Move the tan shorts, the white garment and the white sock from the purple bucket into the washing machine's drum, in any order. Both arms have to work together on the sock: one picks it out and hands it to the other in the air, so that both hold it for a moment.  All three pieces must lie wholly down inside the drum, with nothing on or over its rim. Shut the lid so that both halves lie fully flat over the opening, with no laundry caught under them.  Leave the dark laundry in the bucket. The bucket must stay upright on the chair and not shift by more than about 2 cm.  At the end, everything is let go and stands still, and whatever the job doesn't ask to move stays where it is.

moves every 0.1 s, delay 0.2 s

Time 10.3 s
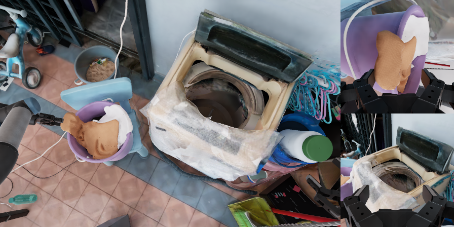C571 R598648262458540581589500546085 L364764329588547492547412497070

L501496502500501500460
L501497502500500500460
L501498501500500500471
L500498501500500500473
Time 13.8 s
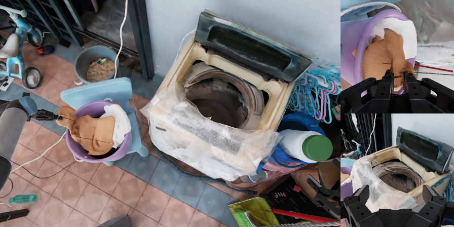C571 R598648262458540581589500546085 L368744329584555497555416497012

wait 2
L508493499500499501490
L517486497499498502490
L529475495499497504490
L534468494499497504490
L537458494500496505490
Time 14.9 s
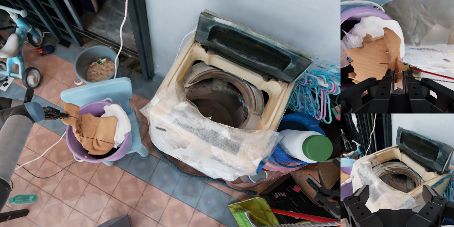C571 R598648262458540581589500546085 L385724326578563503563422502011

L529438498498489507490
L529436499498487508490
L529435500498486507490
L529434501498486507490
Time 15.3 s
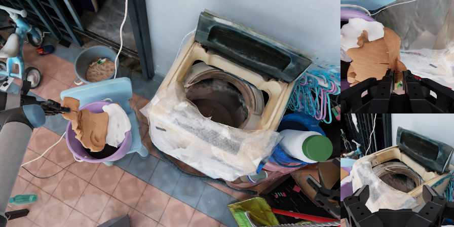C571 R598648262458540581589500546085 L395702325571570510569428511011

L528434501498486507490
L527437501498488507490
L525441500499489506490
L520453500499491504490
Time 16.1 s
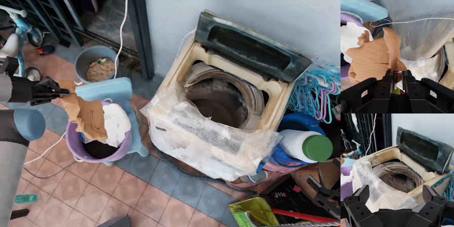C571 R598648262458540581589500546085 L411664326556579525572439533011

hold
hold
hold
hold
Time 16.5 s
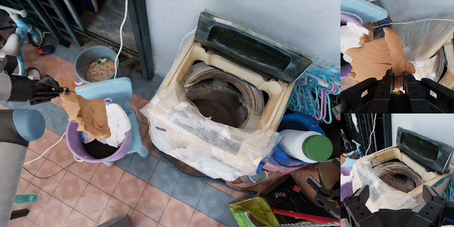C571 R598648262458540581589500546085 L411664326556579526572439533011

hold
hold
hold
hold
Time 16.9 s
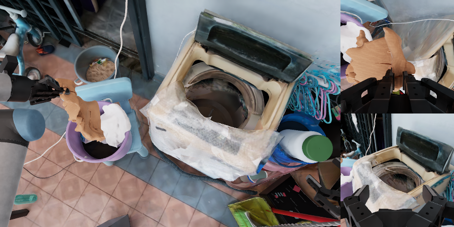C571 R598648262458540581589500546085 L411664326556579525572439533011

hold
hold
hold
hold
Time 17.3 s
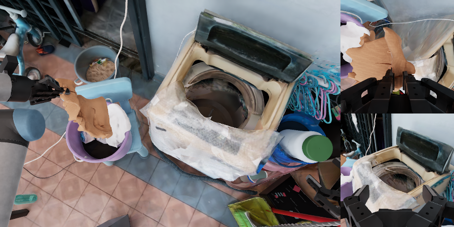C571 R598648262458540581589500546085 L411664326556579525572439533011

hold
hold
hold
hold
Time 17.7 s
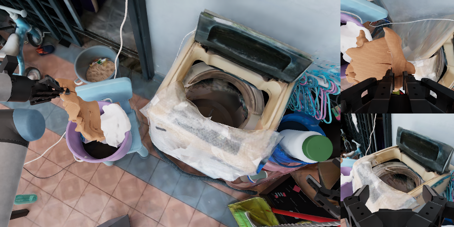C571 R598648262458540581589500546085 L411664326556579525572439533011

hold
hold
hold
hold
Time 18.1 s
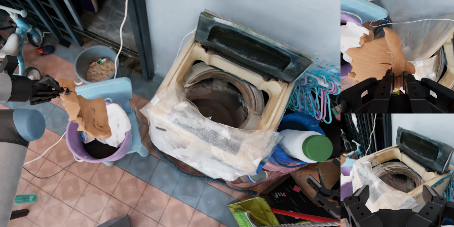C571 R598648262458540581589500546085 L411664326556579525572439533011

hold
hold
hold
hold
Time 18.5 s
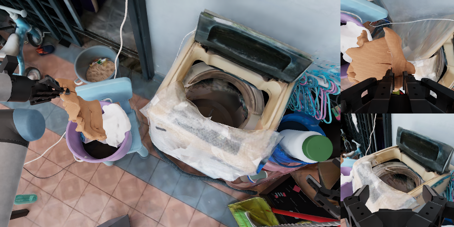C571 R598648262458540581589500546085 L411664326556579525572439533011

hold
hold
hold
hold
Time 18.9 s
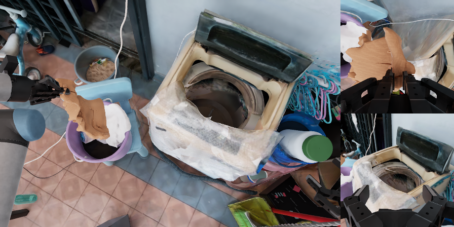C571 R598648262458540581589500546085 L411664326556579525572439533011

hold
hold
hold
hold
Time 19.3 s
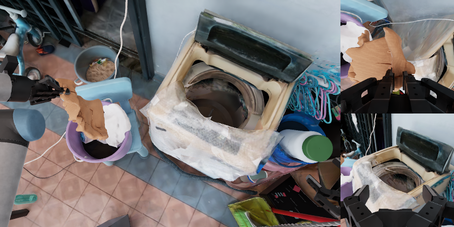C571 R598648262458540581589500546085 L411664326556579525572439533011

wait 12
L510491501500498500490
L520482501500495500490
L536466501501491500490
L544457501502488499490
L553448502502486499490
L555447502502486499490
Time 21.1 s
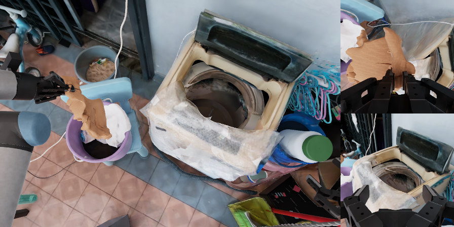C571 R598648262458540581589500546085 L422655326554579531568438539011

L556445502502486499490
L556445502502486498490
L556444502502485498490
L556444502502485499490
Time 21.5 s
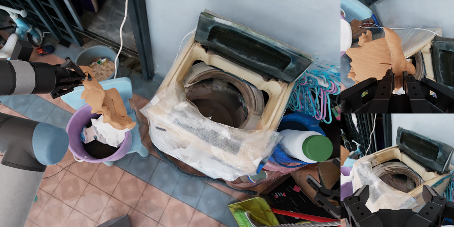C571 R598648262458540581589500546085 L442637326548578541559437550011

L556446502502485499490
L557447503502485499490
L561455505503485498490
L565462507503485498490
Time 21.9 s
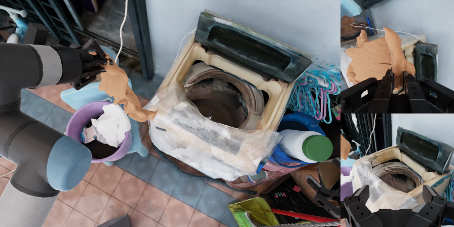C571 R598648262458540581589500546085 L463618326541576551548435559011

L570476510504487498490
L573484513504488498490
L575495515505489498490
L575499516505489498490
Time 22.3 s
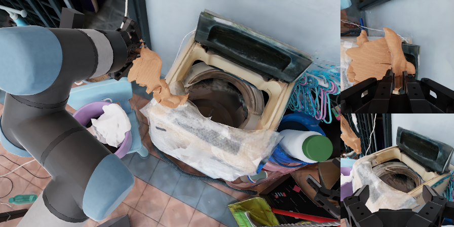C571 R598648262458540581589500546085 L487607329533573560536431563011

L575503516505489498490
L575503517505489498490
L575505517506489498490
L574507517506489498490
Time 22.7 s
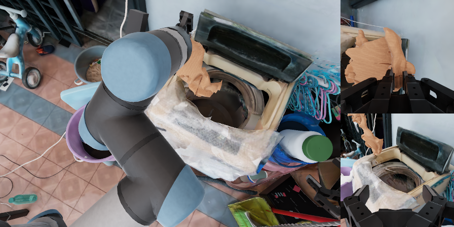C571 R598648262458540581589500546085 L514607334526568568525427563011

L567523516503490499490
L560537516500490499490
L540558515494494501490
L526568513491497502490
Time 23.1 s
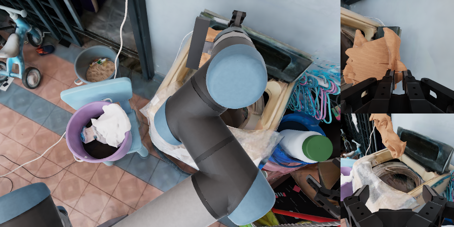C571 R598648262458540581589500546085 L539615339518565574516424563011

L510576511488500503490
L506577510488500503490
L503578510488500503490
L503579510489500503490
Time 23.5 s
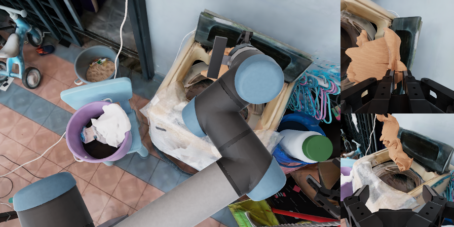C571 R598648262458540581589500546085 L546640342515574565517433572011

L503577510487501503490
L502574510485502504490
L502571510481503505490
L502571509480504505490
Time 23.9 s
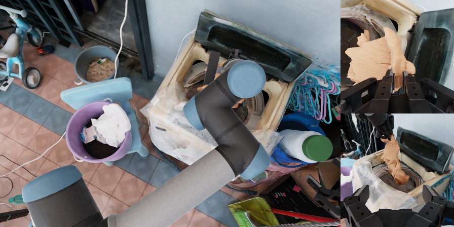C571 R598648262458540581589500546085 L547667345512585552520447582011

L502570509479504505490
L501570508479504505490
L501567507483504505490
L500566506486504504490
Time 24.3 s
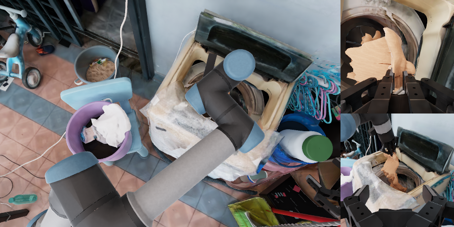C571 R598648262458540581589500546085 L548692347508596528528471592011

L500564504490503504490
L500563504491503503490
L500563503493503503490
L499563504493503502490
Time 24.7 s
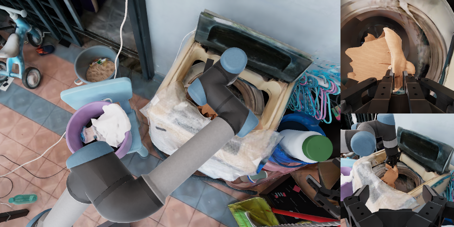C571 R598648262458540581589500546085 L549715348504599513533487593011

L499563503493503503490
L499563503493503503490
L499552502494503502490
L499542502495502501490
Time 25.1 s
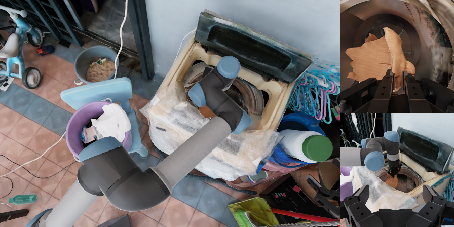C571 R598648262458540581589500546085 L549737349501600504537496593011

L499521502
L499509503
L499500503500500500533
L499499503500500500533
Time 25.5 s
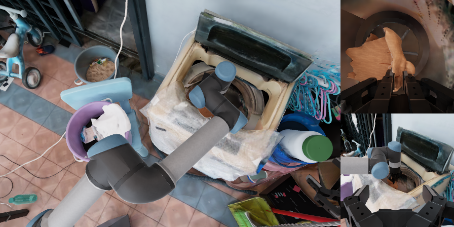C571 R598648262458540581589500546085 L549747349500600499539501592011

L499499502500500500533
L498499502500500501522
L499500502500500500510
L499500502
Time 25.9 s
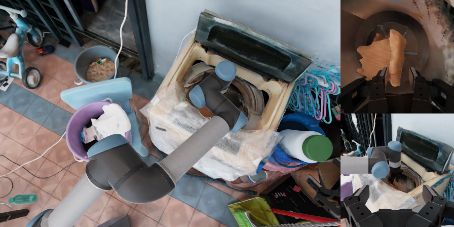C571 R598648262458540581589500546085 L549747349500600499539501592044

L499502501
L499500502
hold
hold
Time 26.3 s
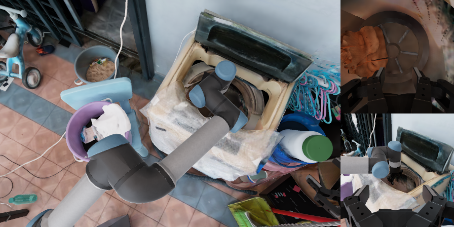C571 R598648262458540581589500546085 L549747349500600499539501592044

hold
hold
hold
hold
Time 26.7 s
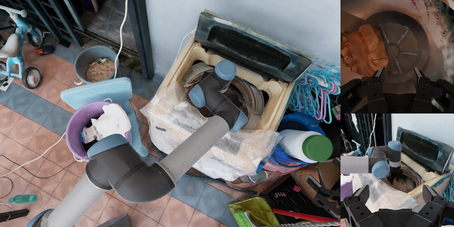C571 R598648262458540581589500546085 L549746350500600499539501592044

L498488501502502500500
L497476502503505499500
L495452503506509497500
L495438504507511496500
L491425507509513495500
L488422510509515495500
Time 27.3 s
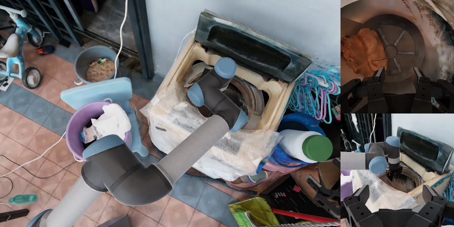C571 R598648262458540581589500546085 L547734351503600505547494588044

L478424516511514493500
L470428521512511492500
L458437527513508490500
L452443530513506490500
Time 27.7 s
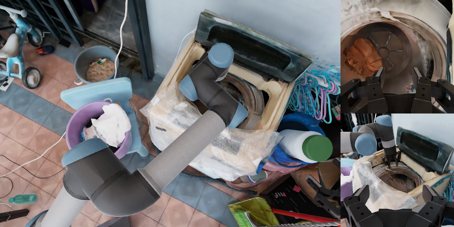C571 R598648262458540581589500546085 L541708356512598516560480577044

L442455527512505490500
L436462522510504491500
L428475510503502497500
L425483503497499503500
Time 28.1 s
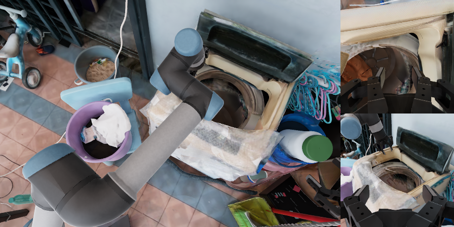C571 R598648262458540581589500546085 L521692366525592529562462569044

L423493494493497506500
L423497490492496506500
L423502486492496506500
L423503486492497506500
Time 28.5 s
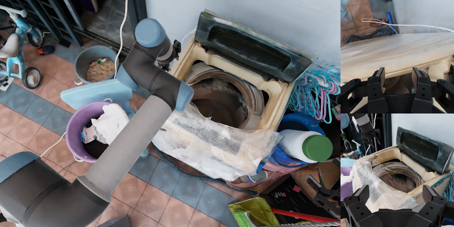C571 R598648262458540581589500546085 L493689367520595524562469572044

L426515484492498507500
L430524483491500508500
L441541480489504511500
L449550480487509513500
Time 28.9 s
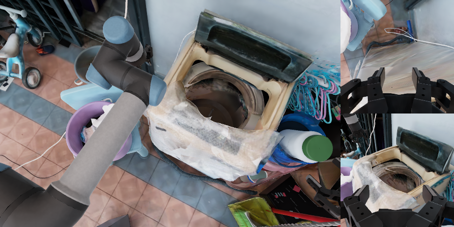C571 R598648262458540581589500546085 L466695362510599514562483577044

L460561479486511514500
L465566480486511513500
L470566480487511512505
L471564482487510512505
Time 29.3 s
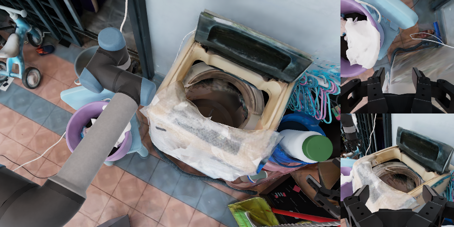C571 R598648262458540581589500546085 L450715355494600497571506570044

L478550485490508510505
L483539489492506508500
L491520493496503504500
L496510497
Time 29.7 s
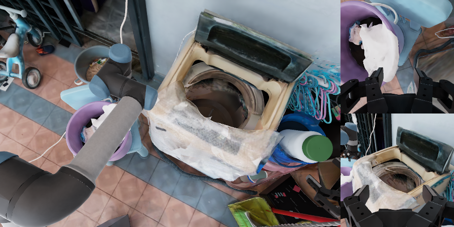C571 R598648262458540581589500546085 L441734350481597486576524560050

hold
hold
hold
L498510498
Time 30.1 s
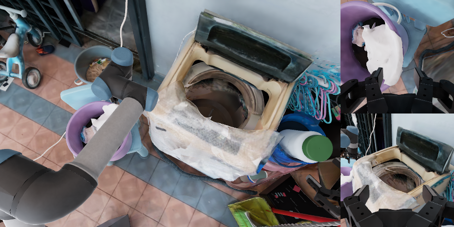C571 R598648262458540581589500546085 L440736349479597484576526559050

L495521497
L491537496500499499500
L488546495
L489545495500498500500
L491538495
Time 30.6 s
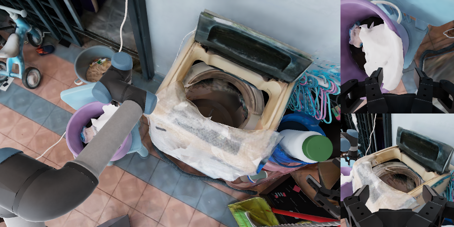C571 R598648262458540581589500546085 L438747348480597484576526560050

L493529496
L494526496
L495522496
L496522496
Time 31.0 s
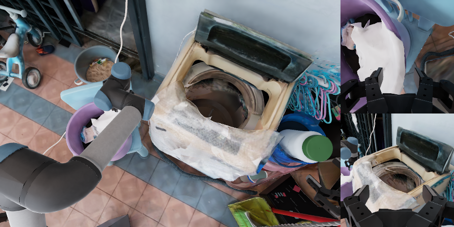C571 R598648262458540581589500546085 L435759346480597484575526560050

L497514498499500500460
L498507499499500500460
L499500500500500500460
L500500500500500500467
